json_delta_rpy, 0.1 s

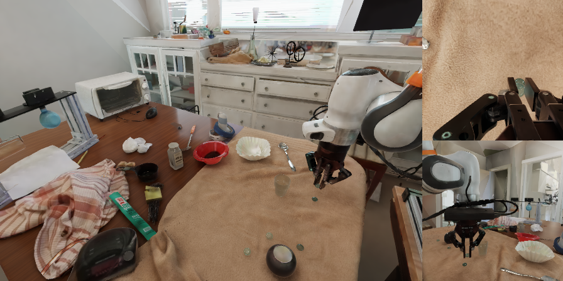R 351 -55 66, 2 0 -100, -88 47 -2, 17. Camera 387 525 529, 45 -72 -52, -86 -52 -3

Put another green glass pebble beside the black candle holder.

{"arm": {"position": {"x": -0.3, "y": 0.2, "z": -0.6}, "grip": 0.00}}
